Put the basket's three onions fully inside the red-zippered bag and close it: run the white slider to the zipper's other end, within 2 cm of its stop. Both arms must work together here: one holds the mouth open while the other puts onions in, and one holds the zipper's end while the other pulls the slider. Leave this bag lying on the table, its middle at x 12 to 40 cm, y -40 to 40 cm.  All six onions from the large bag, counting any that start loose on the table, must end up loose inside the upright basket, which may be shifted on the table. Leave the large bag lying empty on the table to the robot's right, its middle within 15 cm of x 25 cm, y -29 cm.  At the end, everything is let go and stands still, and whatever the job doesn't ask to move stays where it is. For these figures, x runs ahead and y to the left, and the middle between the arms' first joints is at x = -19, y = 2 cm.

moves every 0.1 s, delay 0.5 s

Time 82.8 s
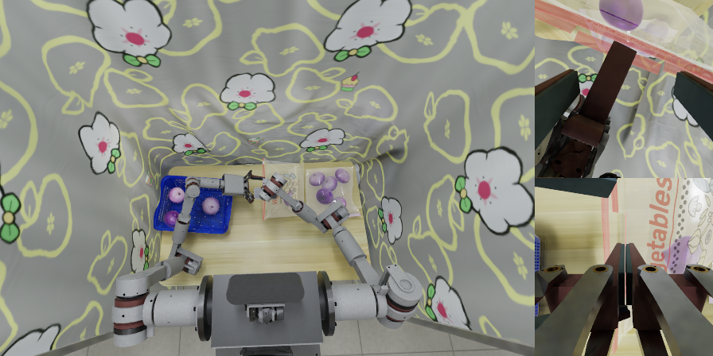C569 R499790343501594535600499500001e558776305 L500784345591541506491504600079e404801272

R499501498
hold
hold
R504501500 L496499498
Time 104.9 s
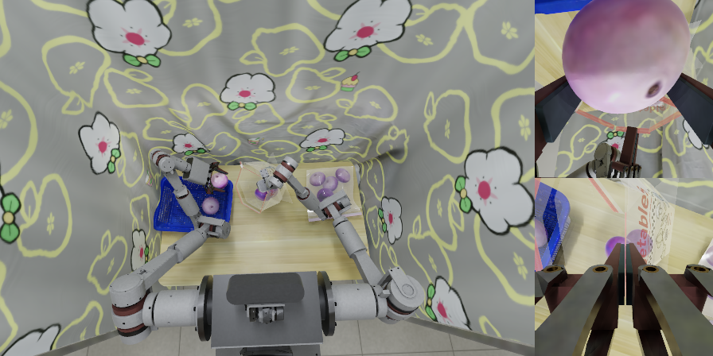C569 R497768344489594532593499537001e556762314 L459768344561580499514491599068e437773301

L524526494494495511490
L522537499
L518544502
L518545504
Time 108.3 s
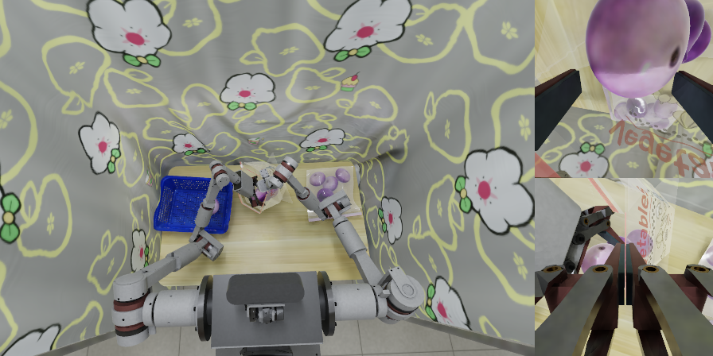C569 R497768344489594532593499537001e556762314 L496792336552585491493515599077e430786291

L480453494504505498485
L486466496503505498490
L491478498503504499500
L496490499
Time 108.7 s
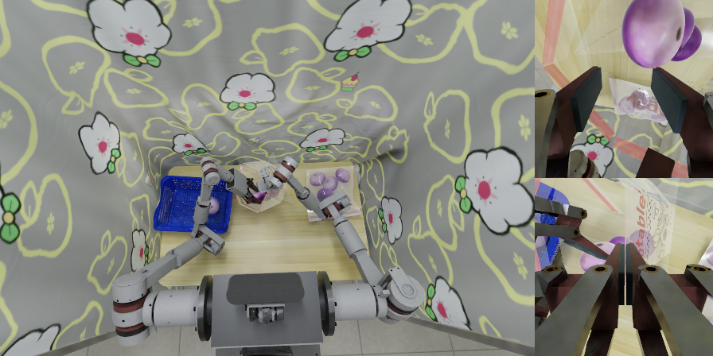C569 R497768344489594532593499537001e556762314 L490779334552585490493515599046e432782295

L500497500
hold
hold
L499500501e500500500
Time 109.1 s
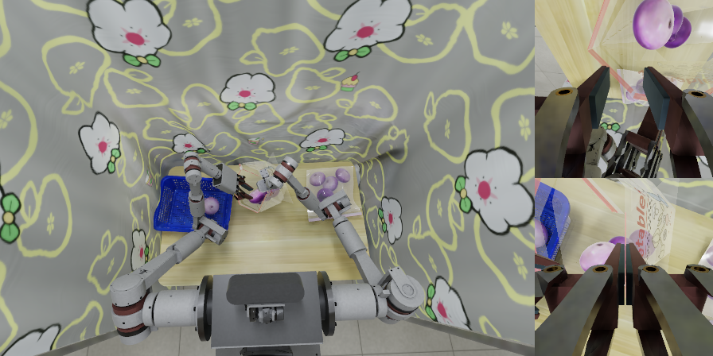C569 R497768344489594532593499537001e556762314 L483763331553584491500511599031e435773302

L499500503502502500500e499500501
L499500504505504500500e498500501
L498499506507506500500e496499502
L497499508508508499500e495499503
L496499511510510499500e494499503
L496499512512511500500e494498504
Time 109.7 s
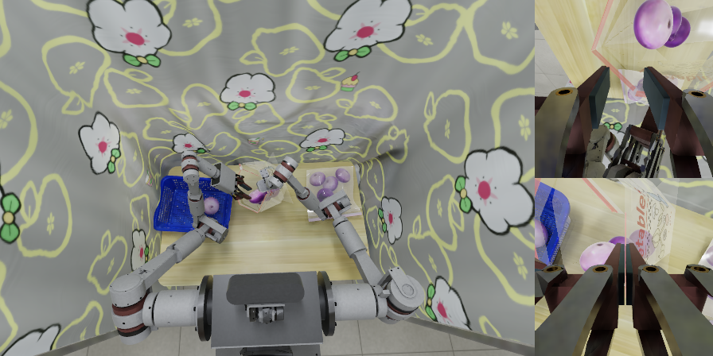C569 R497768344489594532593499537001e556762314 L482761331553585491502509600031e435772303

L495499513513512501500e493498505
L495498514514513501500e492498505
L494498515515514501500e492497505
L493497516515515502500e492497505
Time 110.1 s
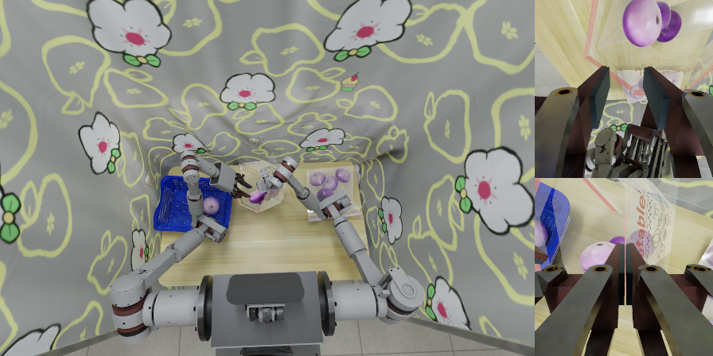C569 R497768344489594532593499537001e556762314 L481761334552585495515496599031e433772304

L493497517516515503500e491497506
L493497517516516503500e491497506
L492496516516516503500e491497505
L492496517516516504500e491497505
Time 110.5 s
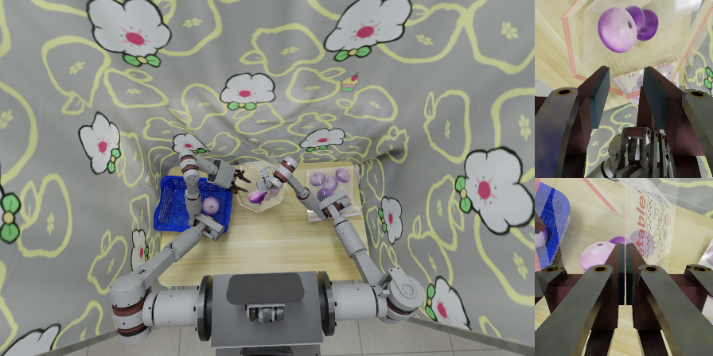C569 R497768344489594532593499537001e556762314 L479761340551586503535476591031e430771306

L492496517515515505500e491497505
L492495516515514505500e491497505
L492495515514514505500e492497504
L492496514513513505500e493497504
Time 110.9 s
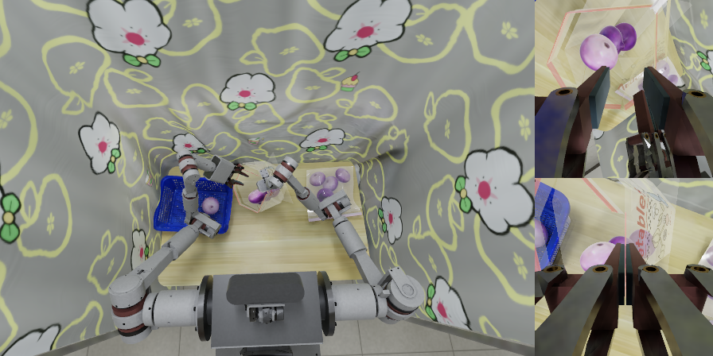C569 R497768344489594532593499537001e556762314 L476759346549587511554460574031e427770308

L493496513512512505500e493498504
L493496511510511505500e494497503
L494496509508509504500e495497503
L496497507507507503500e496498502
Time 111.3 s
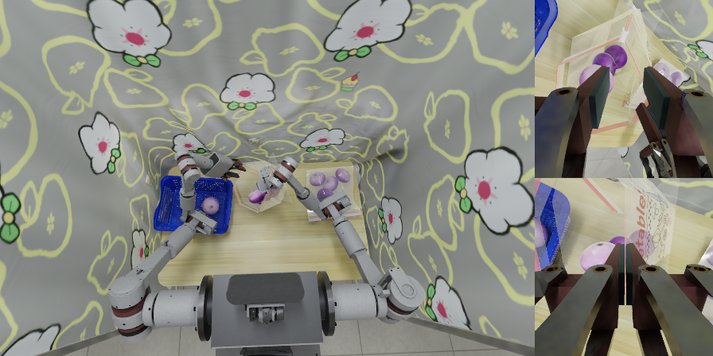C569 R497768344489594532593499537001e556762314 L472757354546587521574450546031e423768310

L496498506505505503500e497499501
L497499503502502502500e498499501
Le499500500
hold
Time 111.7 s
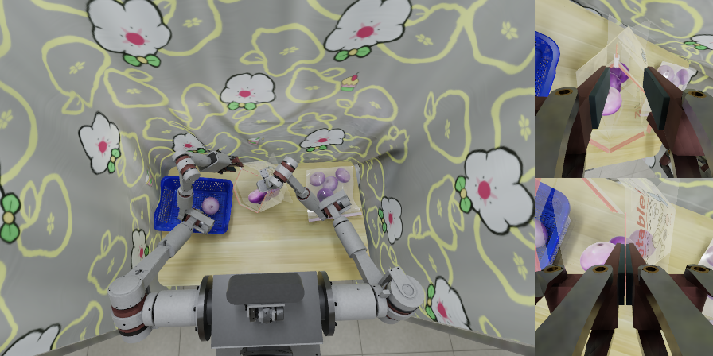C569 R497768344489594532593499537001e556762314 L469756358543586526583450526031e421767311

hold
hold
hold
L500506504499499502500
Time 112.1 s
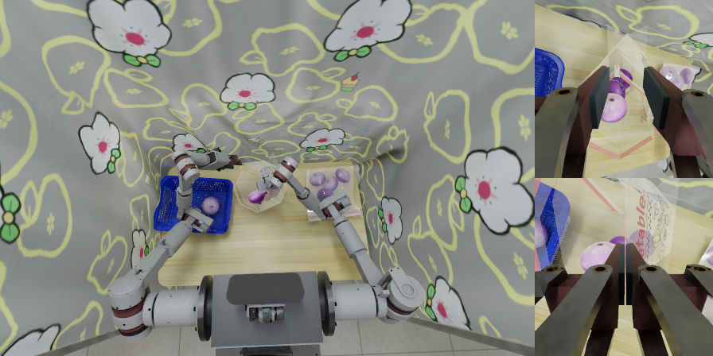C569 R497768344489594532593499537001e556762314 L468755360542586529586452518031e420767312

L501512508497498504500
L501519511495497507500e484494507
L502523513495496508500e481492509
L501521510497497506500
L504518506
L505516504
L504514503e484504500
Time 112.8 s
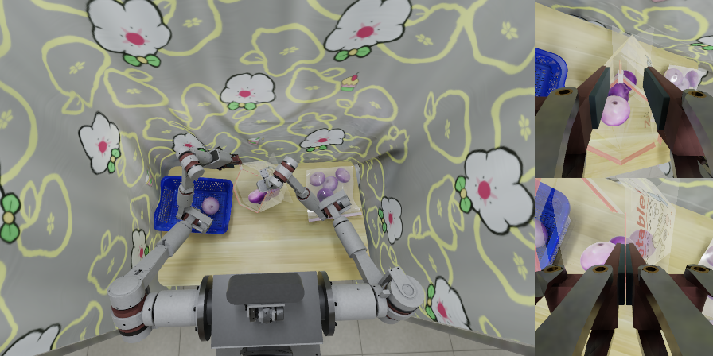C569 R497768344489594532593499537001e556762314 L468759362538589527587456522031e419766312

L502508501500500500469e485501502
L498503501501500500469
L500500500500500500481
hold
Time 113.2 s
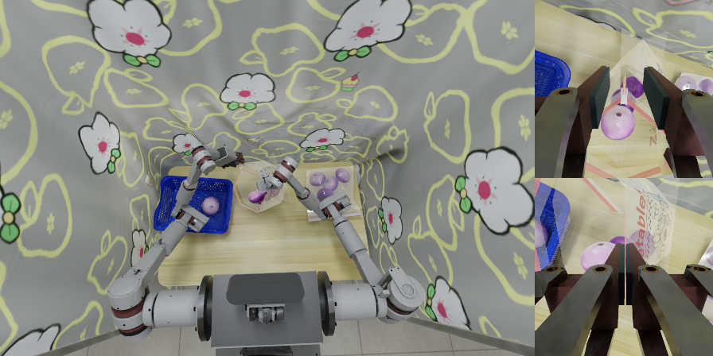C569 R497768344489594532593499537001e556762314 L470767366532592525589462526031e413766314

hold
hold
hold
hold
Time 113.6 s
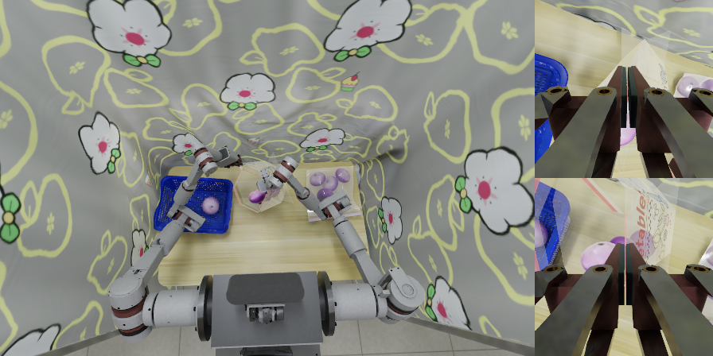C569 R497768344489594532593498537001e556762314 L471769367532591525589462525001e410767313

hold
hold
hold
hold
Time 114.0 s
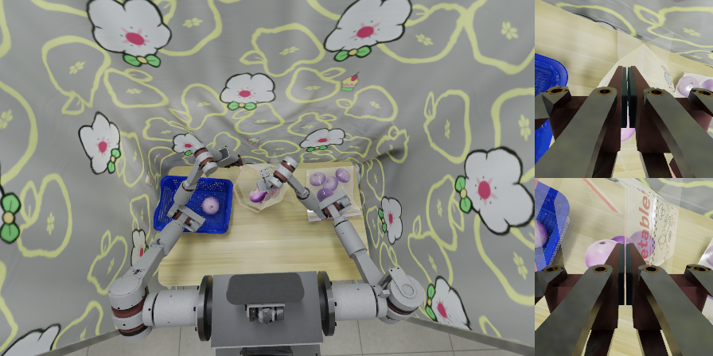C569 R497768344489594532593498537001e556762314 L471769367532592525589462526001e410767313

R500500500500501500527
R500500500500501500527
R500500500500499500520
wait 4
R500490500
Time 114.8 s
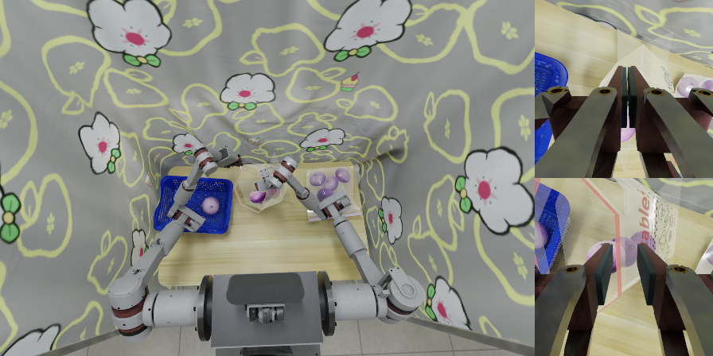C569 R497768344489594532593499536024e556762314 L471769367532592525589462526001e410767313

R500479500
R499475500499504502500 L498501499500495499499
R498475500498507504500 L495503498499490498499e492504498
R498484500497513507500 L494504495497485497499e493507496
R498493500496519509500e486504491 L491505494497480496499
R498497499495520510500e486507488 L492505493497479496499
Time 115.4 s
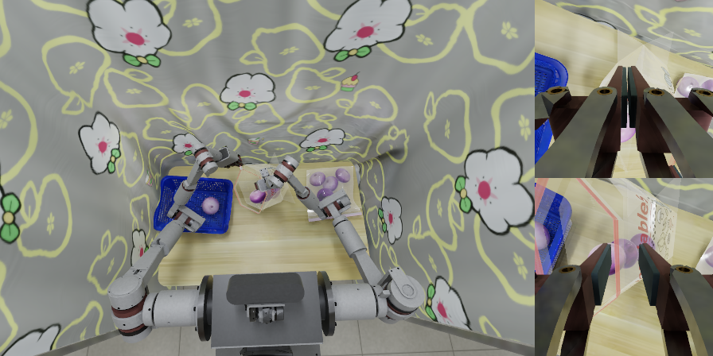C569 R497763344488594533593499536026e554760315 L471769367532592525589462526002e410767313

R497498498495519510500 L493506492497479496499
R498499499495519510500 L496505492497479495499
R498499499495519510500 L498505490497479495499e502509493
R498499499494520510500 L499505490497479496499e501506495
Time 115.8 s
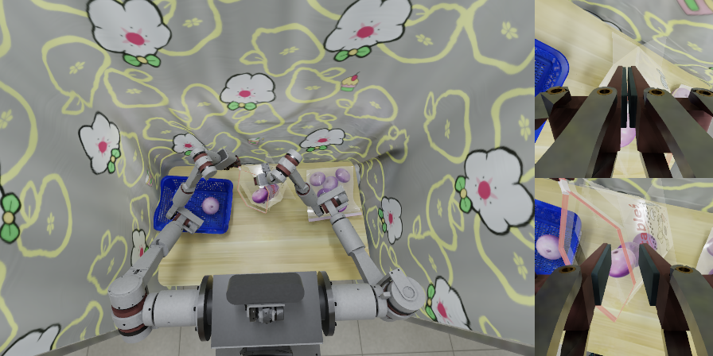C569 R496756344486594531597508522026e550755316 L468770366530591529581460543002e409769312

R497500499494520510500 L498505491497480497499
R496501500495519510500 L501504489497479496499
R495501500495520510500e499506495 L503504488497479495499
R494501500495520510500e500506496 L504504488497480495499e509505494
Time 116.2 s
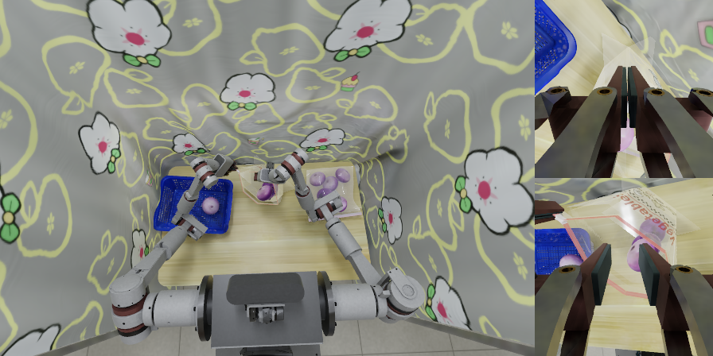C569 R496756344481594529597523490026e546758311 L466772362526591534559458569002e414774307

R495502502496519510500 L503504488497479495499e506503496
R492504501495520510528 L501503491498484497499
R490505501494520510528 L503503493498488498499
R488506503495519510519 L502502496499494499499
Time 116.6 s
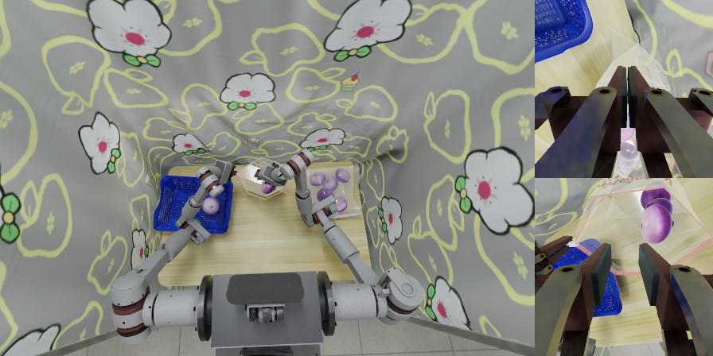C569 R494756343475593527582535455026e542761306 L465774357519591537527459587002e418777304

R486508504495519510500 Le490497506
R484509504495520509500e504509496 Le486496508
R483510504495520509500e505508497 L498499501
R483510505495519509500
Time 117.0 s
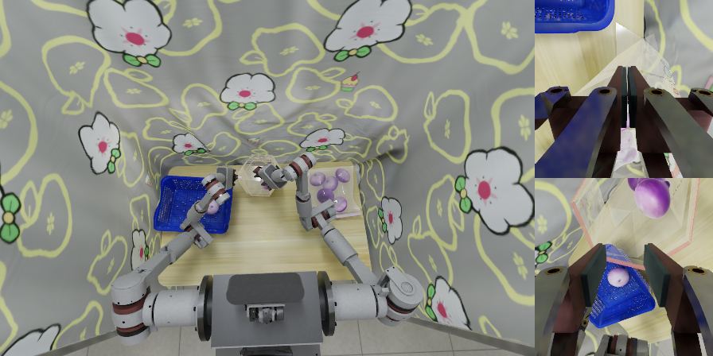C569 R491757345470591529562541433042e541764304 L466776354515591538503461592002e421779302

R483511505495519510500
R485509503496516508500e504507496
R489507502497512505500e506504501
R496503503499506502500 Le494498504
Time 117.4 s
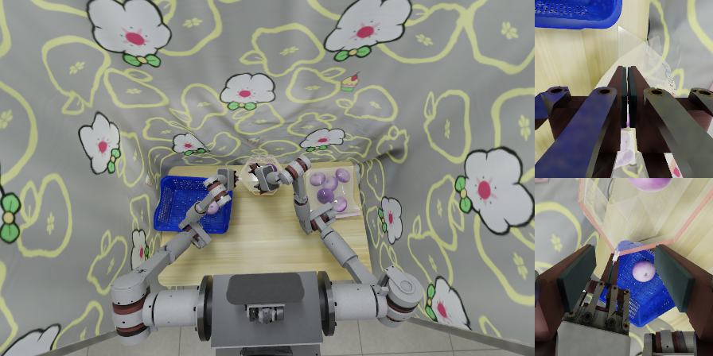C569 R484759346466588532531543415053e541767301 L466777353514591538500462592002e419779303

Le494498503
hold
hold
hold
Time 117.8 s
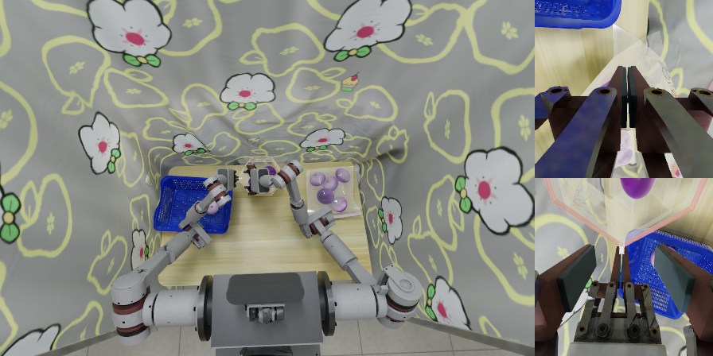C569 R476763347463586535501538408053e541770299 L467776353514591538500461592002e419778303

hold
hold
hold
hold
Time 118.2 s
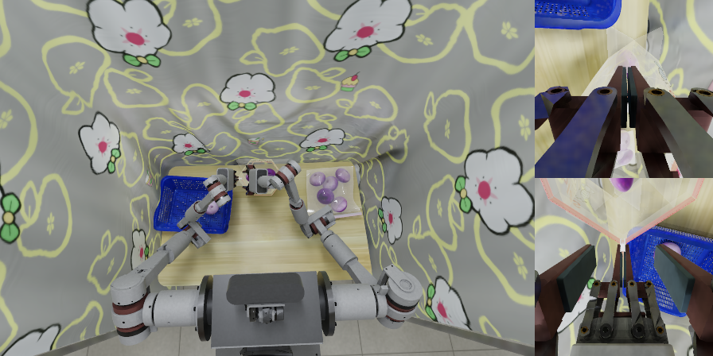C569 R476763347463586535499538407053e542771299 L466776353514591538501462592002e418778304

hold
hold
hold
hold
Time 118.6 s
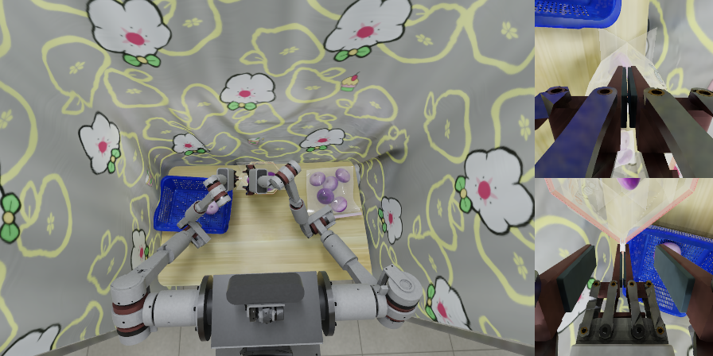C569 R476763347463586535499538407053e542771299 L467776353514591538500462592002e418778304

hold
hold
hold
hold
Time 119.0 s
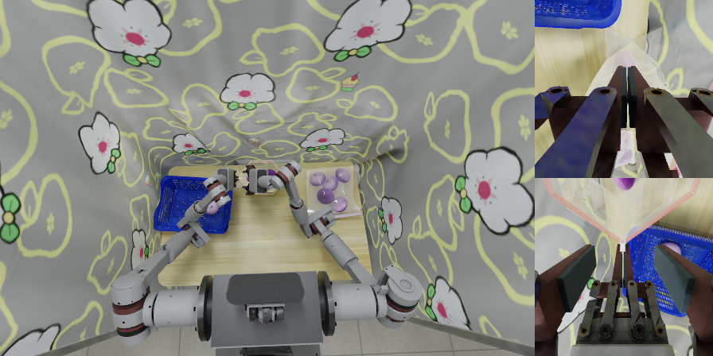C569 R476763347463586535499538407053e542771299 L467776353514591538500462592002e418778304

hold
hold
hold
hold
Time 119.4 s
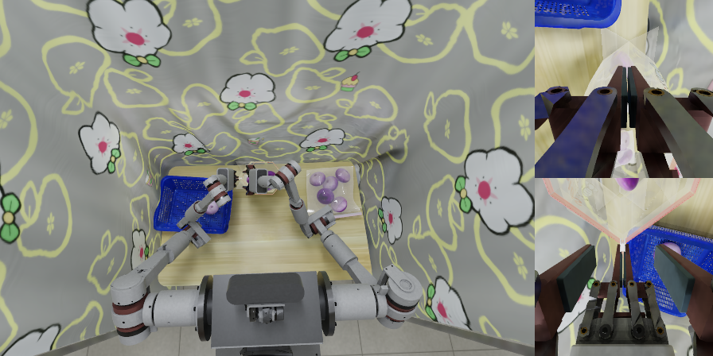C569 R476763347463586535499538407053e542771299 L467776353514591538500462592002e418778304

hold
hold
hold
hold
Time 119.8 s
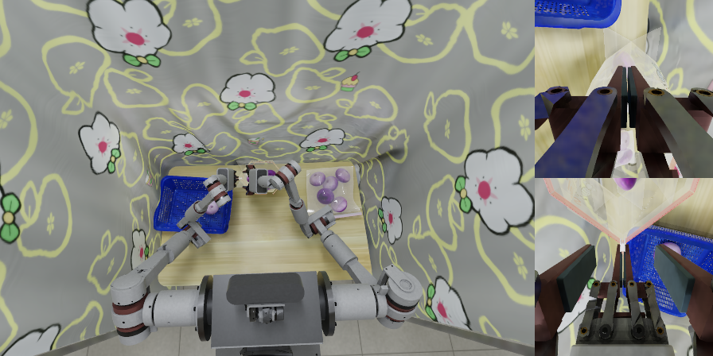C569 R476763347463586535499538407053e542771299 L467776353514591538500462592002e418778304

hold
hold
hold
hold
